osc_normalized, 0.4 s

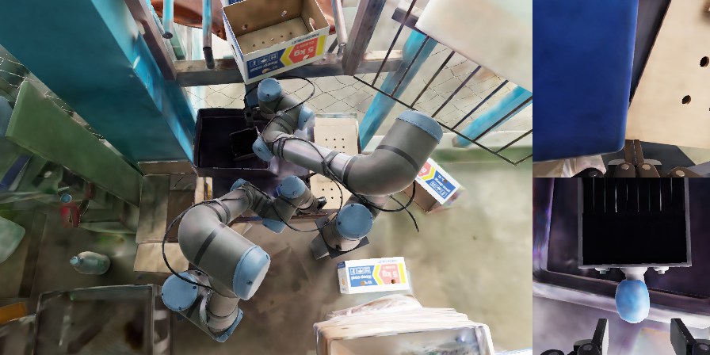R 455 -183 720, 0 0 -100, 99 -17 0, 55. L 113 -245 613, -18 -34 -92, 3 -94 34, 0. Camera -101 50 2031, 28 -11 -95, -36 -93 0

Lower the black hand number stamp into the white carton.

[0.000, 0.000, 0.000, 0.000, 0.000, 0.000, -0.25, -0.044, -0.085, 0.007, -0.002, -0.001, -0.005, 0.99]
